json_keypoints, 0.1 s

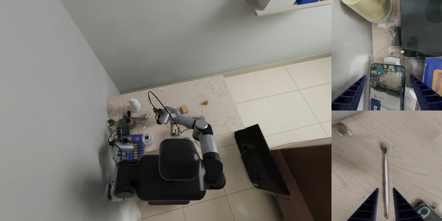R 410 41 40, 17 17 -97, 69 -73 0, 27. L 233 417 60, 34 41 -85, 17 -91 -37, 81. Camera 65 31 1279, 33 -2 -94, -2 -100 1
{"right": {"points": [389.1, 20.4, 156.1, 394.1, 58.0, 39.8, 426.2, 23.9, 39.6]}, "left": {"points": [192.6, 368.1, 162.0, 241.7, 371.0, 41.5, 224.8, 463.3, 79.2]}}

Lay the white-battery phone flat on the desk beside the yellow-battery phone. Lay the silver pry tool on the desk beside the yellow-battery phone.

{"right": {"points": [389.4, 20.4, 156.2, 394.4, 57.8, 40.0, 426.1, 24.1, 39.7]}, "left": {"points": [194.2, 371.0, 156.6, 241.4, 374.5, 35.5, 225.3, 465.8, 73.3]}}
